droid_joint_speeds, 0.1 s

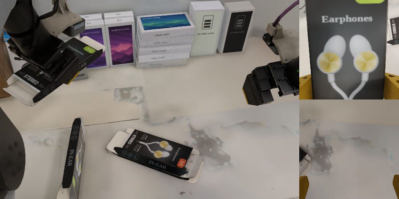R joints -13 67 67 -62 -6 -12, 271 -274 216, 48 -1 -88, 1 -100 2, 92. L joints -9 114 125 -83 7 41, 420 148 244, 28 -16 -95, -75 -65 -11, 71. Camera -77 76 620, 68 -18 -71, -25 -97 0

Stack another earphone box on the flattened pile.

[0.00, 0.00, 0.00, 0.00, 0.00, 0.00, 0.00, -0.36, 0.26, -0.08, -0.01, 0.26, 0.95, 0.24]
